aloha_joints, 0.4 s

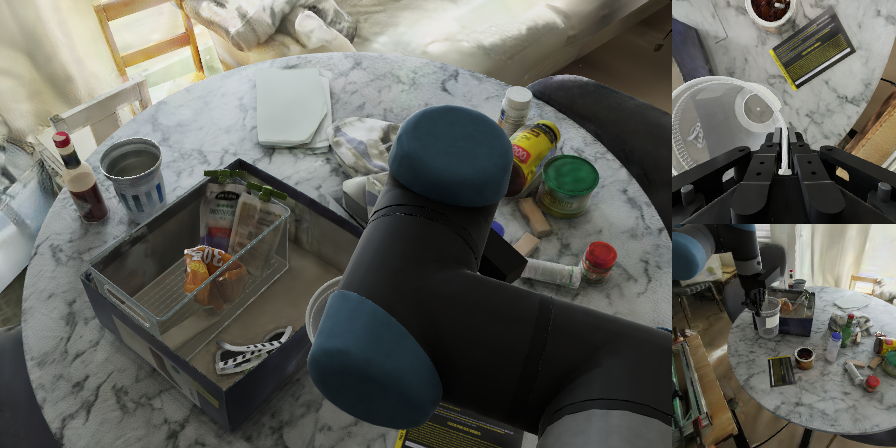R joints -221 -98 114 -108 -86 31, 418 -168 248, 7 3 -100, -95 -30 -8, 5. Camera 146 -10 806, 62 -22 -76, -33 -94 0
[-3.864, -1.718, 1.993, -1.884, -1.505, 0.539, 0.06]

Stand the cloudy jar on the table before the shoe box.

[-3.862, -1.685, 2.065, -1.988, -1.504, 0.539, 0.00]
